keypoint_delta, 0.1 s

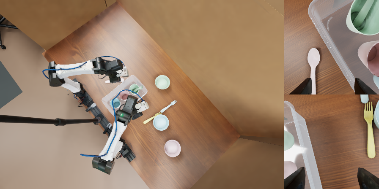R -28 981 122, 35 90 27, 43 10 -90, 60. L -165 992 339, 30 95 2, 19 -4 -98, 46. Camera 1168, 0 98 22, 100 0 0

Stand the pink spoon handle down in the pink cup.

R500500500500500500500500500 L503529547432509477423511492
